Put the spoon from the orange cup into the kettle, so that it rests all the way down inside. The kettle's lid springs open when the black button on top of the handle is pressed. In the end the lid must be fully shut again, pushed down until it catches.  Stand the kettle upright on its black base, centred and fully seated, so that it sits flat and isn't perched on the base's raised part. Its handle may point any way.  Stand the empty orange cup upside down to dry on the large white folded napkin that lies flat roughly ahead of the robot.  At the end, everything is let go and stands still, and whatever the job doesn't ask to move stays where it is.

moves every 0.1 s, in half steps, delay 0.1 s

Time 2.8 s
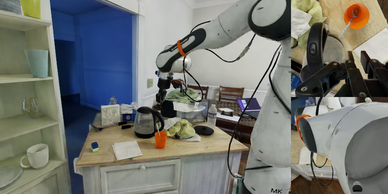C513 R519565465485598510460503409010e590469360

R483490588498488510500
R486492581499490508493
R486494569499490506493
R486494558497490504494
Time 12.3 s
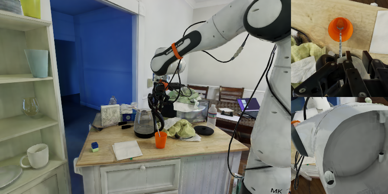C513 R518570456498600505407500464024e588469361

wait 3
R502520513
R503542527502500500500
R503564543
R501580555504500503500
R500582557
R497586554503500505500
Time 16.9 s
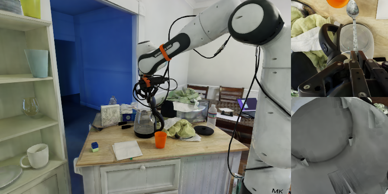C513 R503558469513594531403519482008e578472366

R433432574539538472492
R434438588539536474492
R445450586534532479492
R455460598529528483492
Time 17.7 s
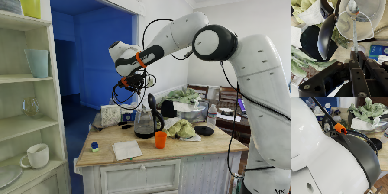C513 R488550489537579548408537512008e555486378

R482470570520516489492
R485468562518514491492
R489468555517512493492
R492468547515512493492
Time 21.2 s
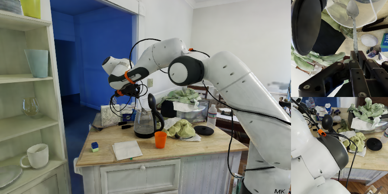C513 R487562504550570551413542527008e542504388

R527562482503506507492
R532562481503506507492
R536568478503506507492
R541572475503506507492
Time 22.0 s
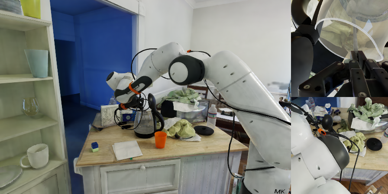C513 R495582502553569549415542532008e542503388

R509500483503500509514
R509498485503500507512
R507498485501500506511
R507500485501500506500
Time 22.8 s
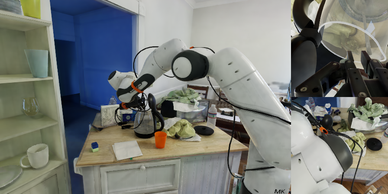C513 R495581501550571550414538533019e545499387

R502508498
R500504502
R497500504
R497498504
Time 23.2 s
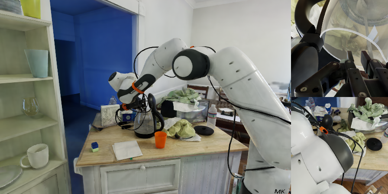C513 R496582499551571550414539533019e545498386

R483470491500490498500
R469442478500480498500
R470436450497468493500
R481440422494460489500
R497460422494464489500
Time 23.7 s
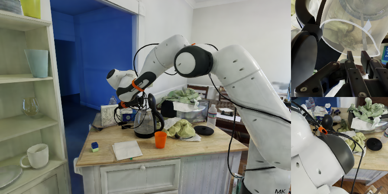C513 R491574496546569556411540523019e547494382

R509470414492462488500
R516476409492460486500
R517480424492464486500
R518480416493462483500
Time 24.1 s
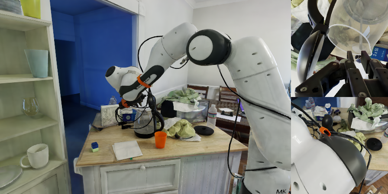C513 R490570484539567563411545507019e554485374

R519480410491458480500
R518484432493468483500
R522490431492468478500
R526494433493466470500
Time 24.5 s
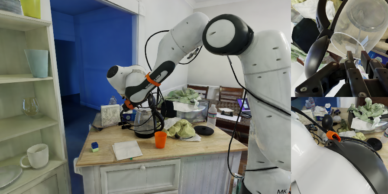C513 R491568473534566568415552492019e562478368

R529504438494464462506
R533512439495464457506
R538518446496468453507
R541520452497472449500
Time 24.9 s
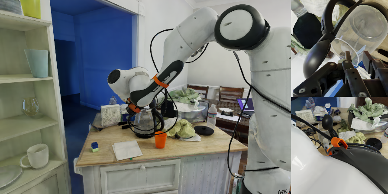C513 R493570465532562572426564478026e565475365

R542520458497476447505
R541518460499476447500
R541516464499476447507
R539516464499476447500
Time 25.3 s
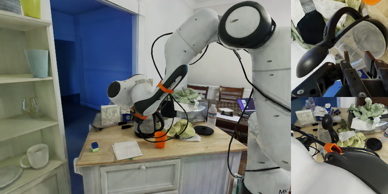C513 R498576457536554576448579468031e566475362

R538514466499478447507
R536514470501478445500
R533512471501478445508
R531514473501476445505
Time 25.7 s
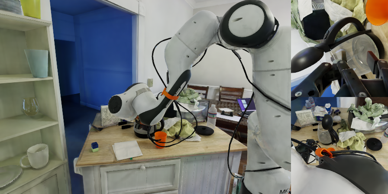C513 R503580451538545581473589463039e565475361

R526514476501476445509
R526516480501478445505
R523514482501478445510
R521514483501478445506
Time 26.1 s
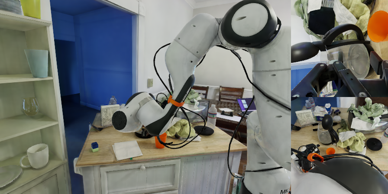C513 R509584445536535587504592461050e564475359

R519514485503478446511
R519514485503478446506
R517512487503478446512
R516512489503478446507
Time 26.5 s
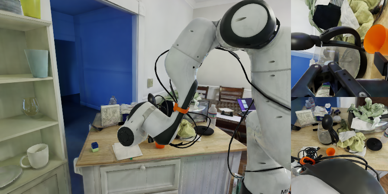C513 R512588442533527591528589463061e562476359

R516512491503478446513
R514512490503478446508
R514512490503478446511
R514512490505478446505
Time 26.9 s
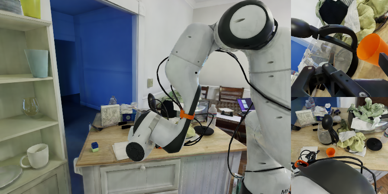C513 R516592439525519595556577469075e560477358

R514514490505478446508
R512516490505478446500
R512518490505478446506
R512518490505478448500
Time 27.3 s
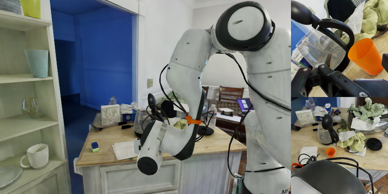C513 R519596436517514598577560478083e557478358

R512520492505478448505
R510520491505478448500
R510522491507478446500
R510522491507476448500
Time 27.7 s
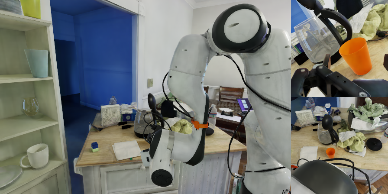C513 R522601434507511599591539489087e555480357

R503514496506484463500
R500512498506486465500
R498508502508486467500
R496508501508486467500
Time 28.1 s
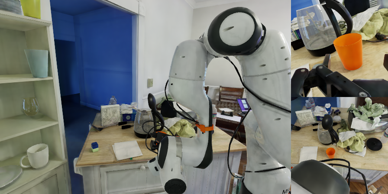C513 R525605432499511599598522498087e552481358

R495504503508490475500
R495504503508492479500
R493502505508492479500
R495504505508492477500
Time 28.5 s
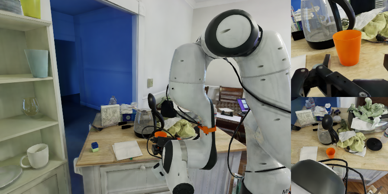C513 R526608431494511599599512504087e551482358

R493500507507494481500
R492500509507496483500
R492498509507494483500
R490496510508496487500
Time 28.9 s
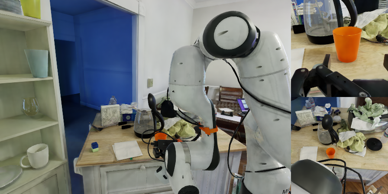C513 R527609430491512599600504508087e550483358

R490492510508498491500
R488490512507500495500
R487488514507502495500
R487488514507502495500
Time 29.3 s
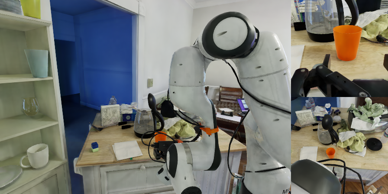C513 R528610429490512599600502510087e549483358

R487488514507502495500
R488490512507502497500
R488496510
R493500507
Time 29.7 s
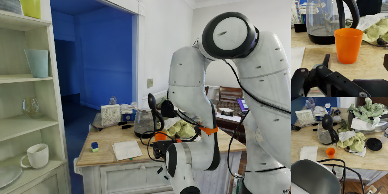C513 R526608430490510599600500510087e549483358

R497504504
R502504500
R504502499
R504500499
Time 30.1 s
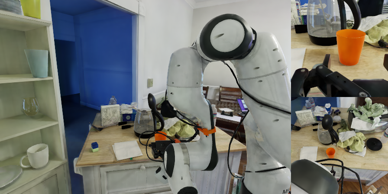C513 R525609431490509599600499510087e548484358

R504498499
hold
hold
hold
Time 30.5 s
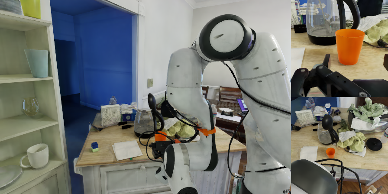C513 R526609431491508599600499509087e548484358

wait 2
R499508520
R497518542
R492532568
R489548585
R493552578
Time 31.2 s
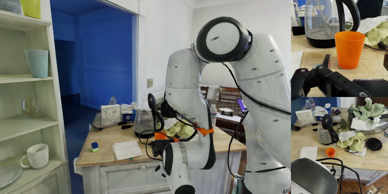C513 R525609436492507599600499508087e547485360

R495558578494498501500
R493560574493498503500
R491558574493498503500
R491556574493498503500
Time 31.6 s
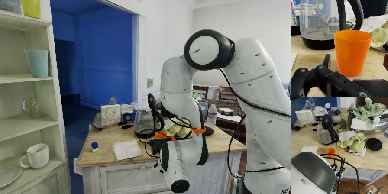C513 R525613448492506600600499508087e542491366

R493546566491498503500
R494538556491498503500
R496530536491498503500
R499526520493498503500
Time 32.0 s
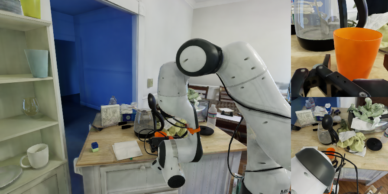C513 R524616456492506600600499508087e540494369

R499524508492496501500
R499524504492496501500
R499524504492496501460
R501522504492498501460
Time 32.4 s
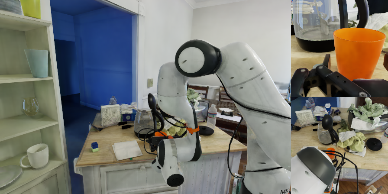C513 R523617457492506599600499508085e540495370

R503518505494498501460
R503514505496500501460
R501508504498500502460
R500508500498500502460
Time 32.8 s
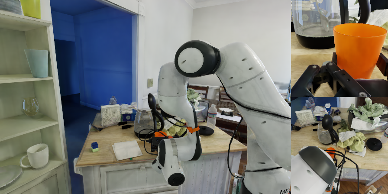C513 R523618458491508599600499509066e540495371

R500508498498500502460
R501508496
R501508496
R501508496
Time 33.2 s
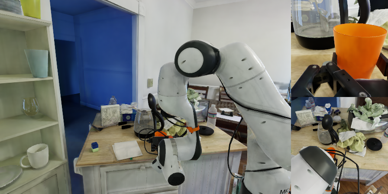C513 R523618458491508599600500509066e540494371

R501508496
R501490496
R501472494500502500490
R499448494501504508490
R497424491501504518490
R498406489501506531490
R500394486501508541490
R503400482502510549490
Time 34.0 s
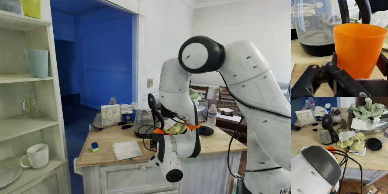C513 R521612459491508599599512508066e544490370

R503408480501512553490
R502424476501512555490
R497434473500510557490
R493444472502510557490
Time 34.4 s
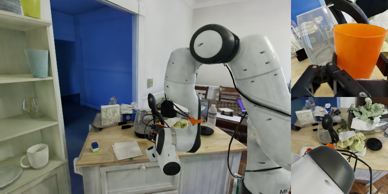C513 R518603458493506600592539504066e550485368

R493450472502510557490
R490454474504512558490
R486454475504512558490
R481454479506512558490
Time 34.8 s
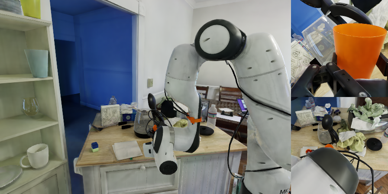C513 R515601455494507600577564500066e552483366

R477454480509510556490
R475454479509510556490
R475458479511510557490
R473460477511510557490
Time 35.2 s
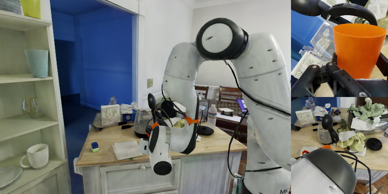C513 R510599453495506600555583498066e551483365

R473464477511510557490
R472468477511510555490
R470472477511510555490
R470476477511510555490
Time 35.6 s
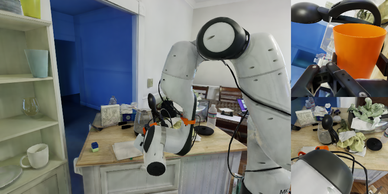C513 R505597450497504600528596497066e550484365

R470478477511510555490
R470480477511510555490
R470480477513510555490
R468482476513510553490
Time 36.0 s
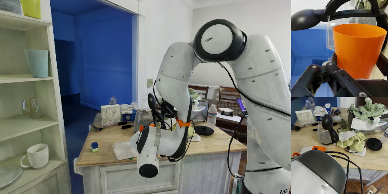C513 R500597449498503600502600497066e548485364

R468482476513510553490
R466484474513508553490
R468484474513508553490
R468486474513508553490
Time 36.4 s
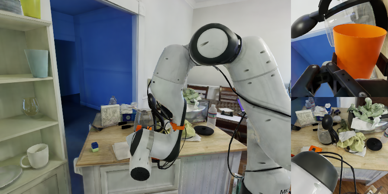C513 R494597447500501600473596499066e545488364

R470486475513510553490
R472488475513510553490
R472488475513510553490
R476490476513508553490
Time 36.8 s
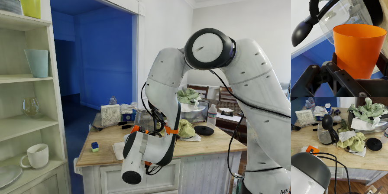C513 R488598445502499600443582502066e541492364

R477492478516508551490
R479496478516508551490
R481498479516508551490
R482502477515506553490
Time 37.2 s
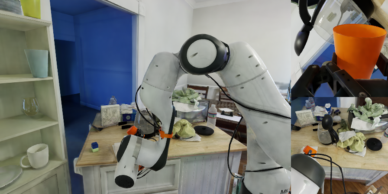C513 R483600444503497600422562504066e537496364

R484504477515506553490
R488508478514504551490
R491512480514504551490
R495512481514504551490
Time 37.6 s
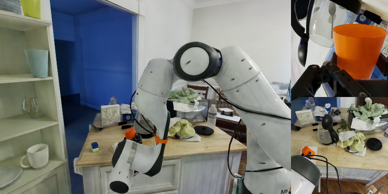C513 R479604443503496600407537504066e533500365

R499508482512504547490
R503500482512506535490
R505496483511506528490
R505494483512506526490
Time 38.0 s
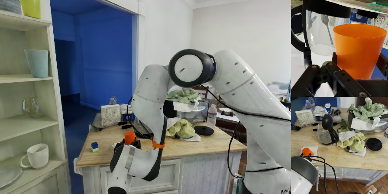C513 R478608443503495600401515504066e530504366

R507494483510506524490
R507494483509506520490
R509494485509506516490
R511488484509506508490
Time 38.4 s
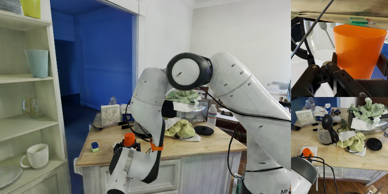C513 R478610443503495600400503504066e529506366

R511484484510506504490e496508501
R511480484508506499490e498504500
R511478486509506497490
R510478488509506495490
